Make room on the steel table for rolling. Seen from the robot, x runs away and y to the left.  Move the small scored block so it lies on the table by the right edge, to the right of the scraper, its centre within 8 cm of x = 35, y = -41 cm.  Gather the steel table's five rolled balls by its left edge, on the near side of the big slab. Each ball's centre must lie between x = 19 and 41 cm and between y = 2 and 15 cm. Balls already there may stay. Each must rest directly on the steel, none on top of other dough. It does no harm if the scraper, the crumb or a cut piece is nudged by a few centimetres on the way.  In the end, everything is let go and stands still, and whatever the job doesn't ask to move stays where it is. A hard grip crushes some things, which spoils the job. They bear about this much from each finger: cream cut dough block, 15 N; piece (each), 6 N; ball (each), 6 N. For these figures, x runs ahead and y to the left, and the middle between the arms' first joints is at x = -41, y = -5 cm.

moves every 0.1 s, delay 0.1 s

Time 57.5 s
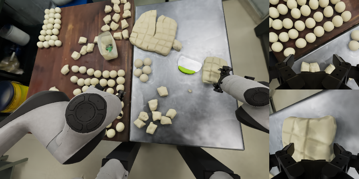C574 R596680305512586549479551416085e659587188 L455627259482598511552500585085e403528157

R501492503
R501494502
R501497500
hold
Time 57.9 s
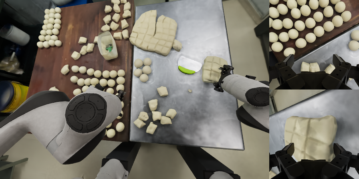C574 R596678306512585551479552417085e659586188 L455627259482598511552500585085e403528157

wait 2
R504500504
R507500510500498499500
R511499518501497499500
R514500525502496499500
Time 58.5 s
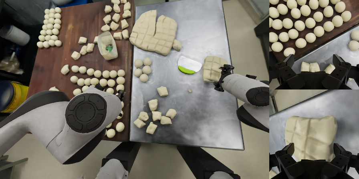C574 R597677307512585551481553417085e659586188 L455627259482598511552500585085e403528157

R516501532502496499500
R515503538502496500500
R509505539502497500500
R502507540
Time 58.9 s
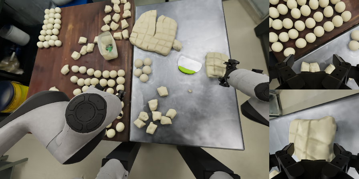C574 R603675314511583555486556418085e658587188 L455627259482598511552500585085e403528157

R496509535501500502500
R492511530
R490518519500500503500
R491525510499499503500
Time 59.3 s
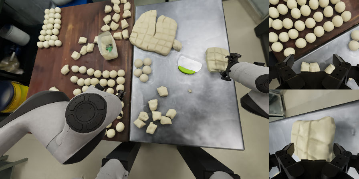C574 R606674322513581557487558420085e657588192 L455627259482598511552500585085e403528157

R491527501499499503500
R490526496499500503500
R489520490499500503500
R487514483499501504500
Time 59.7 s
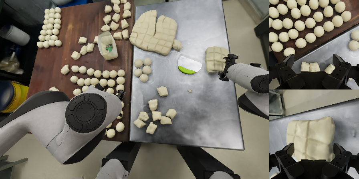C574 R605680322512582557488558419085e657591193 L455627259482598511552500585085e403528157

R485501475500501504500
R484491467500501504500
R485475464499502504500
R488465461498502503500
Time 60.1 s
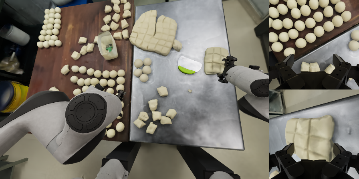C574 R603678319510581558488559420085e658590191 L455627259482598511552500585085e403528157

R491458462490503502500
R493457463482503502500
R494460466476502501500
R494462470475501500500
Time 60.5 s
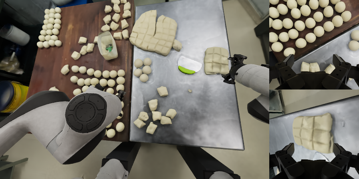C574 R602662314506584555484555418085e660584184 L455627259482598511552500585085e403528157

R493472472477501500500
R495481476480501501500
R496493479484501501500
R496501482486501501500
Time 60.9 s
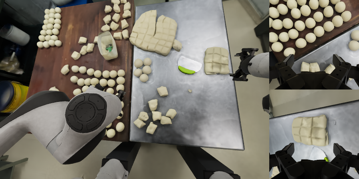C574 R601649310506591541484541410085e657575183 L455627259482598511552500585085e403528157

R494508483488500501500
R493511484490500501500
R492512485491500501500
R492512486492500501500
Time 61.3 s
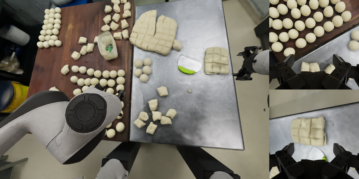C574 R602647309506593537484538409085e656573183 L455627259482598511552500585085e403528157

R492512486492500501500
R492512486492500501500
R492510488493500501500
R494508492495500500500
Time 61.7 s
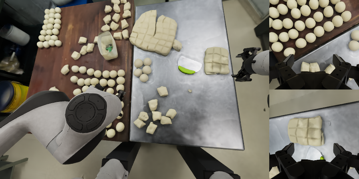C574 R601648307505594534484534407085e656573183 L455627259482598511552500585085e403528157

R497505495
R500503498
R502501499
R502500500
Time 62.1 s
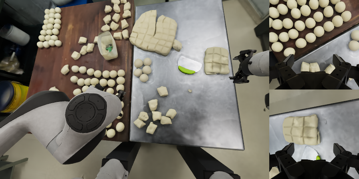C574 R600650306505595530484530406085e655573184 L455627259482598511552500585085e403528157

hold
hold
hold
hold
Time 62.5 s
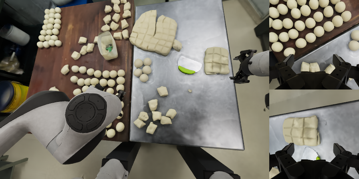C574 R600650306506595530484531406085e655572184 L455627259482598511552500585085e403528157

hold
hold
hold
hold
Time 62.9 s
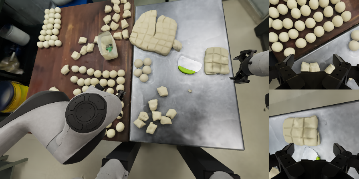C574 R600650306506595530484531406085e655572184 L455627259482598511552500585085e403528157

hold
hold
hold
hold
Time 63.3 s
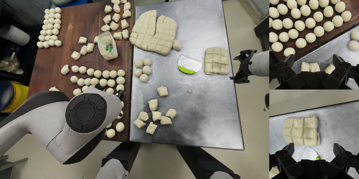C574 R600650306506595530484531406085e655572184 L455627259482598511552500585085e403528157

hold
hold
hold
hold
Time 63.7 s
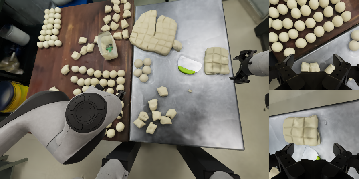C574 R600650306506595530484531406085e655572184 L455627259482598511552500585085e403528157

done
